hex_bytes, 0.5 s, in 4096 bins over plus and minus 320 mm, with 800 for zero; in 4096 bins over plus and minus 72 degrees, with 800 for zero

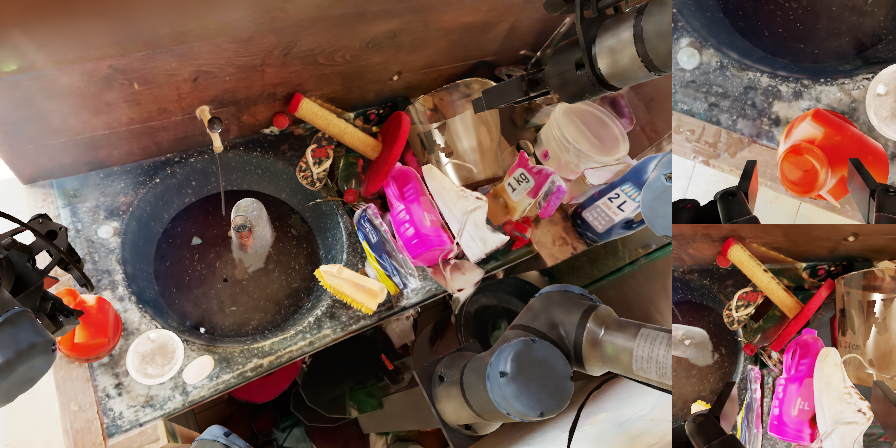R 322 383 447, -22 88 43, 90 1 43, 88. L -292 661 192, 9 98 20, 70 8 -71, 61. Camera 794, 17 86 48, 98 -20 0

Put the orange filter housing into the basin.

8008008008008008000008027FF837800803805C4F
